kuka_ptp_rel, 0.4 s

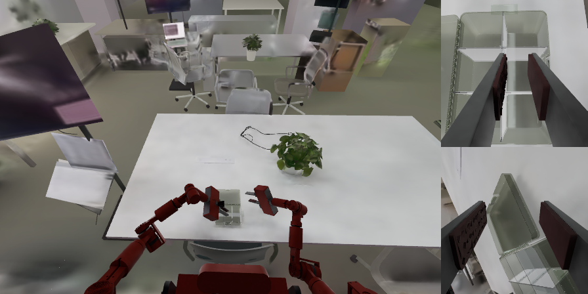R joints 136 -100 -74 -66 25 80 38, 584 -121 87, 51 61 -61, -46 -40 -79, 46. L joints -139 -92 145 -75 -58 74 33, 479 16 89, 2 -59 -81, -100 0 -2, 18. Camera -63 16 1156, 71 3 -71, 3 -100 -1

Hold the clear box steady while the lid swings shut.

R: GRIP(44.5)
L: PTP_REL {A1 15.21, A2 12.85, A3 -7.44, A4 -20.38, A5 -1.81, A6 -5.11, A7 5.81}
L: GRIP(18.4)
